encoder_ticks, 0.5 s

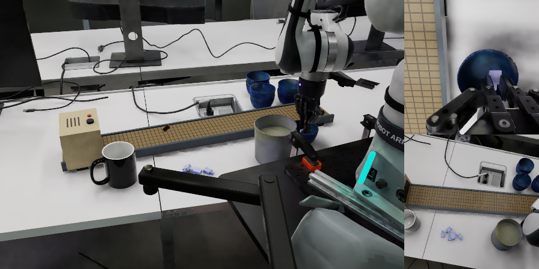R joints -15 44 1 -136 7 179 -106, 424 -114 59, -2 1 -100, -100 6 2, 16. Camera -384 528 667, 79 -30 -54, -36 -93 0
1880,2551,2058,495,2122,4090,839,16

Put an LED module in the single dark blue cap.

1875,2632,2063,551,2121,4131,837,0
